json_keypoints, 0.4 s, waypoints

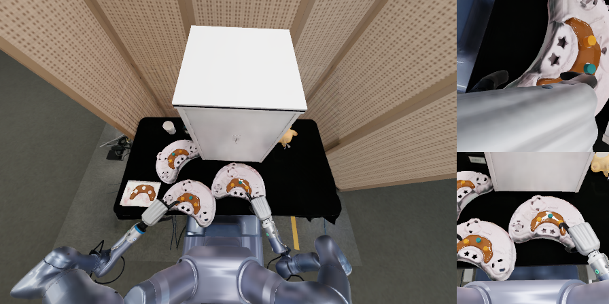R 252 -155 86, 26 43 -87, 87 29 40, 74, tips 3 89 127, -6 149 141, -14 88 86, -30 82 72, -47 87 66. L 206 249 115, 1 -54 -84, 86 -42 29, 75, tips -14 93 131, -8 153 141, 8 84 88, 24 83 75, 41 91 65. Camera 222 -24 901, 37 -1 -93, 0 -100 2
{"right": {"points": [221.2, -206.5, 189.7, 211.1, -168.2, 67.1, 292.8, -141.4, 104.6], "thumb": [3.3, 89.3, 126.6], "index": [-5.7, 149.1, 140.8], "middle": [-13.7, 88.2, 85.7], "ring": [-29.5, 82.0, 72.5], "little": [-47.0, 87.3, 66.5]}, "left": {"points": [204.5, 314.2, 215.4, 246.3, 228.8, 128.3, 164.9, 269.1, 101.3], "thumb": [-13.8, 92.7, 131.3], "index": [-8.4, 152.7, 140.7], "middle": [8.3, 84.1, 88.4], "ring": [23.8, 83.5, 74.8], "little": [40.9, 91.0, 65.1]}}

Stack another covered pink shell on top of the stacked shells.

{"right": {"points": [250.4, -170.3, 184.3, 237.8, -117.9, 66.0, 328.1, -101.4, 105.9], "thumb": [3.3, 89.6, 126.3], "index": [-5.7, 148.6, 140.8], "little": [-47.0, 87.3, 66.6]}, "left": {"points": [204.5, 314.2, 215.4, 248.7, 227.7, 129.0, 162.8, 270.1, 100.4], "thumb": [-13.8, 93.3, 130.7], "index": [-8.2, 152.0, 140.8]}}
